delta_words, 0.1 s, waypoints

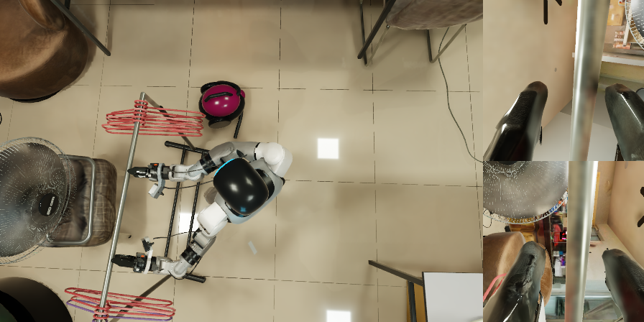R -446 1145 154, -100 0 3, 0 -100 2, 44. L -487 1132 -141, -88 -44 17, -44 90 5, 45. Camera 2103, -6 98 16, 100 6 0

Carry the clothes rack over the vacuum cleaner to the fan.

R left 1 up 6 tipleft 1 open 1 L left 1 up 2 tipnear 1 close 1
